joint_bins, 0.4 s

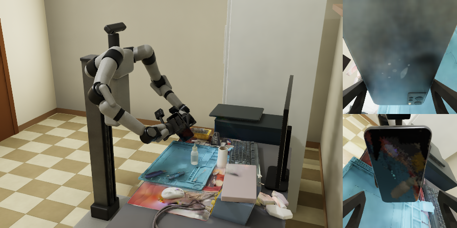R joints -29 61 -56 -88 -1 -57 -22, 376 -110 170, 13 96 -26, 76 8 64, 89. L joints -9 40 -42 -99 -14 -35 -22, 393 -48 136, 22 -96 -15, -76 -7 -64, 77. Camera 900 -1663 843, -31 89 -34, 94 33 0

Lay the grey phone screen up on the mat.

129 127 127 124 125 133 131 255 128 128 128 128 128 128 128 103
